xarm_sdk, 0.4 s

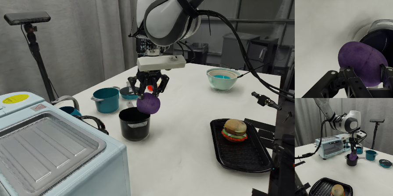R 621 3 129, 5 4 -100, 64 77 6, 39. Camera 294 501 445, 49 -74 -45, -84 -54 -3
arm.set_servo_cartesian([621.4, 3.4, 128.8, 176.5, 0.6, 140.0])
arm.set_gripper_position(375)

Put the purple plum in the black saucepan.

arm.set_servo_cartesian([612.9, 58.4, 234.5, 177.7, -0.2, 140.2])
arm.set_gripper_position(283)
